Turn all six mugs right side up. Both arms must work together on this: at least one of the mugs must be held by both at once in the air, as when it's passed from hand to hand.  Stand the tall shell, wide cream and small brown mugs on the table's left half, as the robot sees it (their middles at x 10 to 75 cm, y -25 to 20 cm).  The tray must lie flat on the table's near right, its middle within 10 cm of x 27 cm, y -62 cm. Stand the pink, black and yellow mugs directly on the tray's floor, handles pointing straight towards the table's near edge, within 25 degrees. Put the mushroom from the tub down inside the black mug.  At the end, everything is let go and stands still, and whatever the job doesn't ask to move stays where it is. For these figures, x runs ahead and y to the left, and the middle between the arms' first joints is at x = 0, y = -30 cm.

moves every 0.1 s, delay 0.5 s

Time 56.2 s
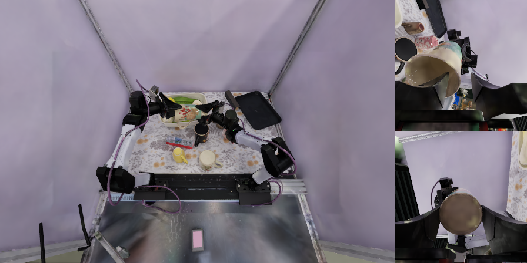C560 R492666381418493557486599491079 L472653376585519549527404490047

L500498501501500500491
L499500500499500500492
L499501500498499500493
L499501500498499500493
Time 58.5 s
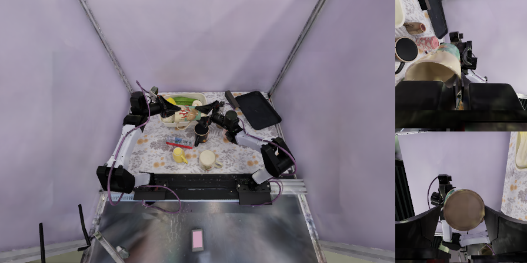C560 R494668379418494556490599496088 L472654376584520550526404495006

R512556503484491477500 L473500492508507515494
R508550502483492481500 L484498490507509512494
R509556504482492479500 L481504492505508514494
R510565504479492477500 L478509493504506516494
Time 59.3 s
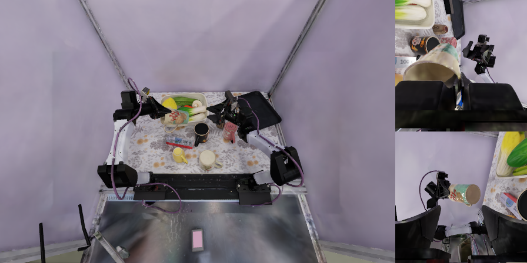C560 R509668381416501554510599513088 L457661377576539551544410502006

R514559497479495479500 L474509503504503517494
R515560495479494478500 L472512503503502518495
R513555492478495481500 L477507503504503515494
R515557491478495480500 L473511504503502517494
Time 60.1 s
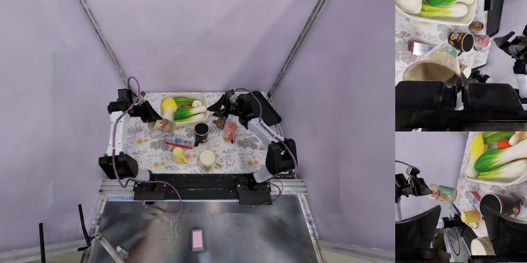C560 R515679392418529550545586523088 L442675375558568546572432511006

R517551487479499481500 L472510507502501517494
R518553487479499480500 L469513507501501519494
R520555484479499478500 L465517507500500521494
R517550483479500481500 L470514507501501518494
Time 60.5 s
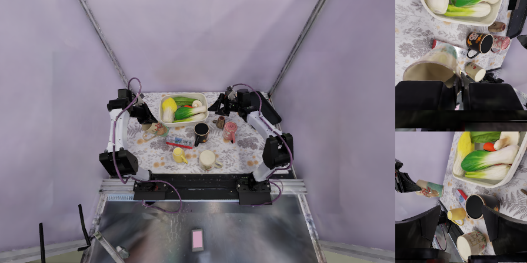C560 R517683396421540547556577529088 L434681375546578542582444515006

R518551483480499480500 L466518506500500520495
R520553482480499479500 L463523506498500522494
R518548481480500482500 L467521507498500519495
R518549481480501481500 L464526508498500520494
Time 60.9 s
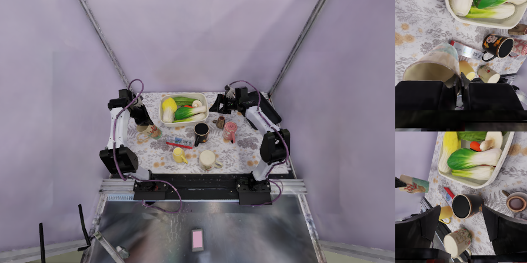C560 R520689400428553545569563535088 L425688375530588538590462518006

R517549479480501480500 L463528509499500521495
R516546479481501481500 L464528509499501521495
R516549479482500479500 L469532509500501518494
R516550477481500478500 L476531510502502514495
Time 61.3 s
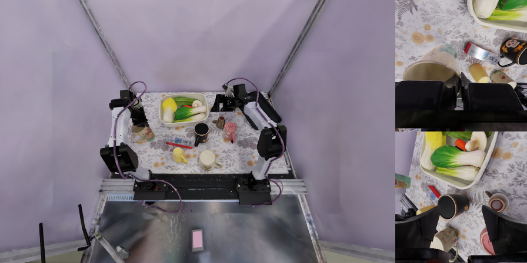C560 R524694406437563546578548540088 L417693375513593533595479522006

R515547477481501481500 L482526509503502510495
R515547477482502480500 L486515509504502508495
R516547475482502481500 L488504511505503507495
R516544475483502481500 L489499510505503506495
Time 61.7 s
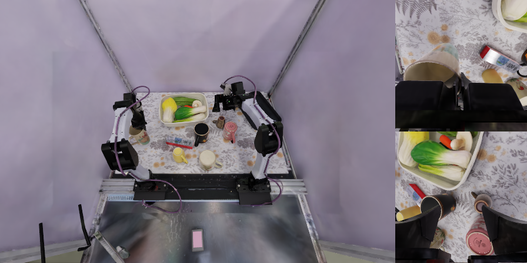C560 R528698410447571547583533544088 L410702375499596527597494524006

R513541473482503485500 L490499508504503506495
R513540471481504487500 L491499505503503505495
R512538470481504489500 L491499504502502505495
R511537470481505489500 L492499504502502505495
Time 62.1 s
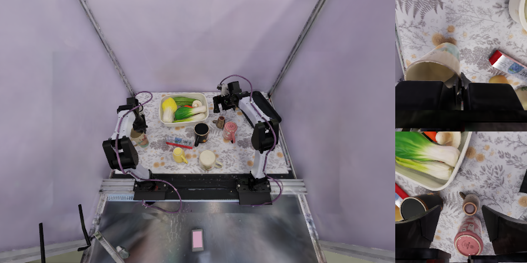C560 R530703414458577548586517548088 L407710375494597525597500524006

R510538469481505489500 L494499503502501503495
R510538469481505489500 L496499502
R509538468481505490500 L498499500
R509535466481505492500 L499498500
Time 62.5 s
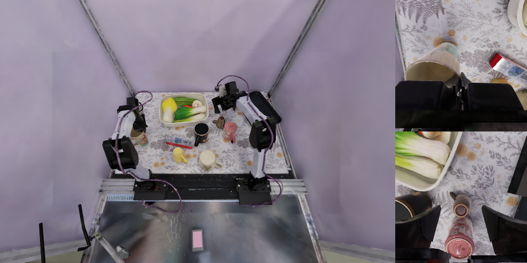C560 R532706417467581549586504551088 L407710376492596527597501523006

R508533465480506494500 L499498500
R506531464480506496500 L500498500
R505531464480507497500 L500498500
R505531463480507498500 L501498500
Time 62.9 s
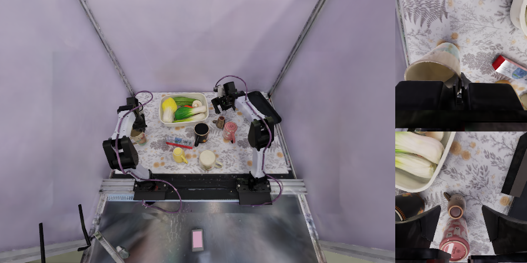C560 R534708419472582550585497552088 L405711377490595529598504522006

R504532463480507498500 L501498500
R504531464480506498500 L501498500
R505528466481506498500 L501498500
R506523470484505498500
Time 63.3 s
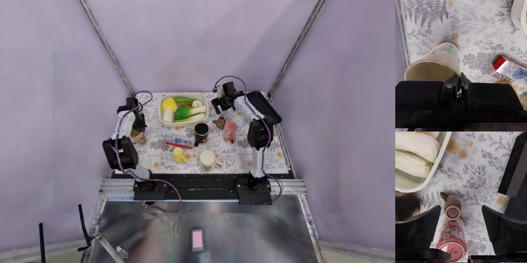C560 R535709419476583551585492553088 L405711377490595529597504522006

R507515477488504499500
R505506485493503499500
R503501492497501500500
R502498497
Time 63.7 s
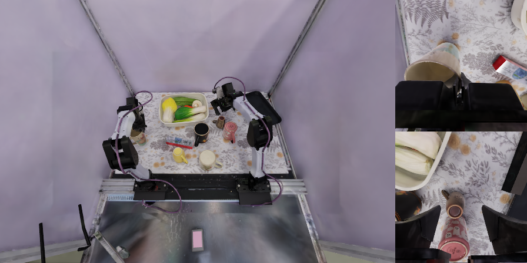C560 R534712417477585547585495552088 L405711377490595529597504522006

R501497500
R500495502
R500494503
R500494503
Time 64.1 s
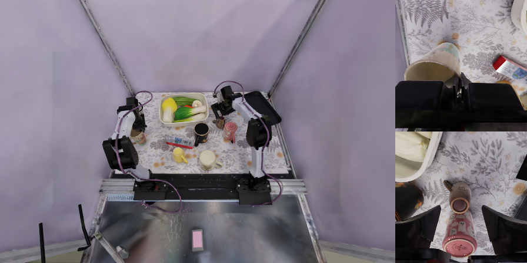C560 R535717411480591537587499549088 L405711377490595529597504522006

R500494503
R500494503
R500494502
R500495502
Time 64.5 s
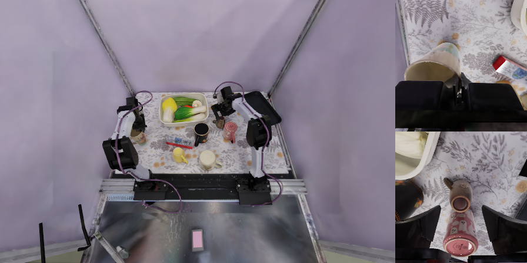C560 R536718410481591535588500548088 L405710377490595529597504522006

R500495502
R499495502
R499495502
R499496502
R499497502
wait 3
R499492501 L501510499499498500495
R498484501500499500500 L501520499499496500495
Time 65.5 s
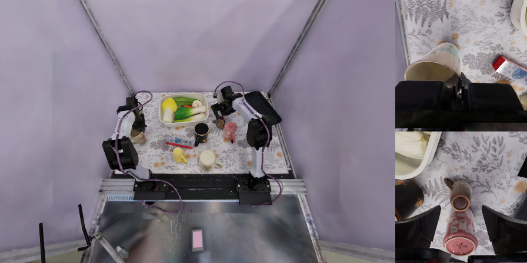C560 R536717410480591536587500549088 L405710377490595529597504522006

R498493501 L501525499500496500495
R499506500 L500527499500497501495
R500526497 L500520501500498500495
R501538497 L500514503500499500495
R500542499 L500513502
R499541502 L501514499498499499495
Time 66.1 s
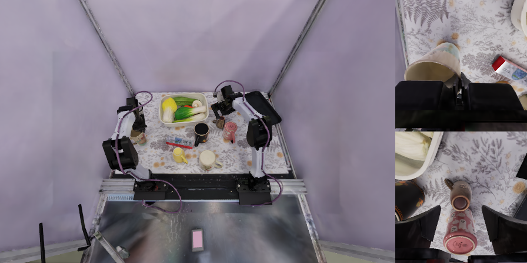C560 R535716410480591537587500549088 L405711377490595529597503524006

R498537504 L501514498498499499531
R498535504 L501514498497500499531
R499528503 L502514498497500499527
R499524501 L503514496497500499500
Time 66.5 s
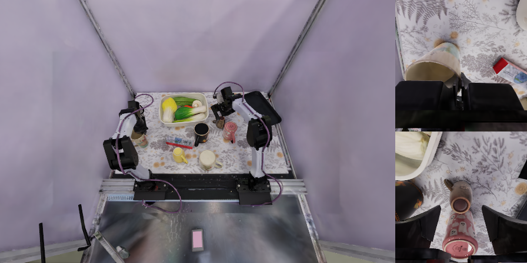C560 R535720410479591537587500550088 L405716376490595528597503526006

R500522499497500499500 L503499496496500499500
R501523497496500498500 L502483496496500499500
R501524495495500498500 L501475496497500499500
R501523495495500498500 L505464499497499497500
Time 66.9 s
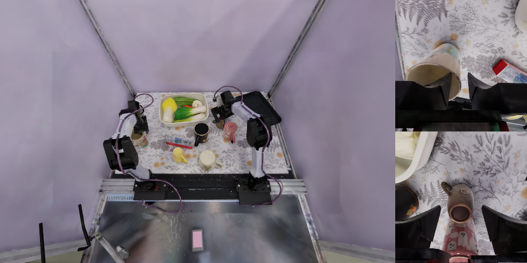C560 R535726410479590539587499550088 L405716377489595529596503526035

R501521495495500498500 L509461498496498494500
R501515495496500498500 L513459496495498492500
R500506498 L524467498494496486500
R500499499 L536480499492495479500
